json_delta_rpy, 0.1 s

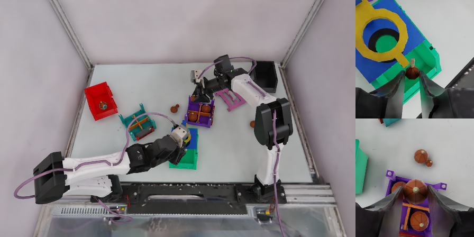R 402 -37 161, 1 85 -52, 99 4 9, 33. L 153 21 129, 54 -61 -58, -67 -73 13, 18. Camera -174 13 968, 50 3 -87, 1 -100 -3

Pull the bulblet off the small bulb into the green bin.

{"right": {"grip": 0.00}, "left": {"position": {"x": -0.3, "y": -0.2, "z": -4.5}, "grip": 0.00}}
